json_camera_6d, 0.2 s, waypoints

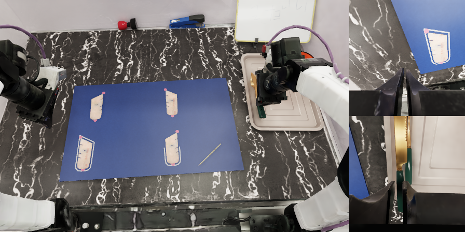R 284 -50 732, 1 5 100, 100 -1 -1, 12. L -360 17 644, 6 30 95, 96 24 -13, 0. Camera 702, -1 -44 -90
{"right": {"position": [0.284, -0.050, 0.732], "rotation": [-0.008, -0.999, 0.046, 1.000, -0.008, -0.012], "gripper": 0.012}, "left": {"position": [-0.360, 0.017, 0.644], "rotation": [0.265, -0.924, 0.274, 0.962, 0.237, -0.133], "gripper": 0.000}}

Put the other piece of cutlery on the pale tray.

{"right": {"position": [0.317, -0.062, 0.745], "rotation": [-0.013, -1.000, 0.016, 1.000, -0.013, 0.001], "gripper": 0.000}, "left": {"position": [-0.360, 0.018, 0.644], "rotation": [0.266, -0.924, 0.275, 0.962, 0.237, -0.135], "gripper": 0.000}}
